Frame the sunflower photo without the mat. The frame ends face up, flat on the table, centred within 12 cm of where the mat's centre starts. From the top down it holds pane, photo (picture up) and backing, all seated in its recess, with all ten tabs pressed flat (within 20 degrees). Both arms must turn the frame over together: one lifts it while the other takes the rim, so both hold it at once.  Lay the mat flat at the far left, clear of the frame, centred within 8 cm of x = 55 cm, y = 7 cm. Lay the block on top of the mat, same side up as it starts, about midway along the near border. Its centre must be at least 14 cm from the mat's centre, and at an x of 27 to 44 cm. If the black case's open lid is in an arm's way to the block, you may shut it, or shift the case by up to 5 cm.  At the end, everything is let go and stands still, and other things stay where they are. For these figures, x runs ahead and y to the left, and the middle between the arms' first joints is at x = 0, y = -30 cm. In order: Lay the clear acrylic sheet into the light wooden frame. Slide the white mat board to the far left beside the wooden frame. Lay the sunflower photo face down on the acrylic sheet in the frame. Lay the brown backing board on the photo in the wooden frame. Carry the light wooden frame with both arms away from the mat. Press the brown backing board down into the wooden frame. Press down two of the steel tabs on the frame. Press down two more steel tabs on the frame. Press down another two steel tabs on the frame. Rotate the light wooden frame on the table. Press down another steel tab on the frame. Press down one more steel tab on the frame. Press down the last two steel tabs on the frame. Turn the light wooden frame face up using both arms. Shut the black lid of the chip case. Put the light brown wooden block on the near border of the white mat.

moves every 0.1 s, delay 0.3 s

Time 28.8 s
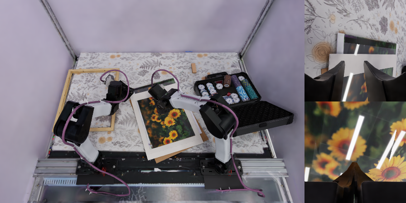C559 R508732370488592538595499532000 L463721402519552583568432528032

R503511487493499498500 L489523494492502504500
R503511487494498498500 L488523494492502504500
R503511487494498498500 L488523494492502504500
R503511487494498498500 L488522495492502505500
R503511488494498498500 L490522492492502505500
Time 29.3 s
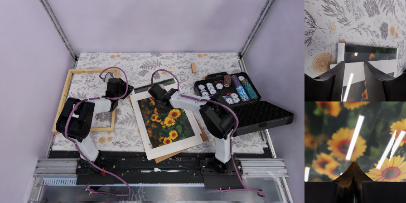C559 R508732370488592538595499532000 L461721406519552583568432527032

R503511487494499498500 L491521490492502505500
R503511487494498498500 L492523486492502504500
R503511487494498498500 L491523486491501504500
R503511487494498498500 L491523486491501504500
R503511487494499498500 L491524486491501504500
